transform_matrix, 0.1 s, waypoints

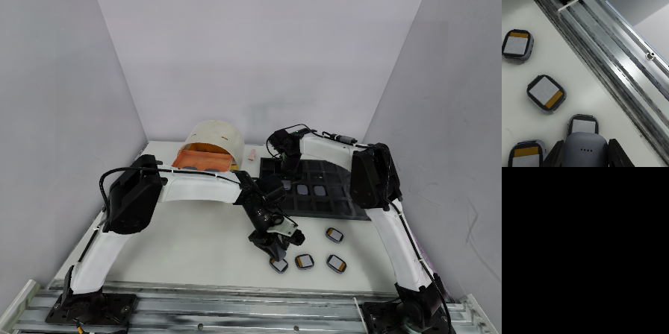R 445 -130 64, 26 -1 -97, 3 100 -1, 42. L 143 -83 76, -42 -49 -76, -80 60 6, 40. Camera -174 2 672, 75 1 -66, 2 -100 2
right matrix: -0.966 0.029 0.256 0.445 0.026 1.000 -0.013 -0.130 -0.256 -0.006 -0.967 0.064; gripper: 0.042
left matrix: -0.428 -0.799 -0.423 0.143 -0.632 0.598 -0.492 -0.083 0.646 0.057 -0.761 0.076; gripper: 0.040

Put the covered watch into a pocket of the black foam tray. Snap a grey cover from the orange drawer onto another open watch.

right matrix: -0.966 0.029 0.258 0.446 0.026 1.000 -0.012 -0.132 -0.258 -0.005 -0.966 0.064; gripper: 0.036
left matrix: -0.454 -0.774 -0.441 0.138 -0.580 0.632 -0.514 -0.093 0.676 0.022 -0.736 0.074; gripper: 0.035
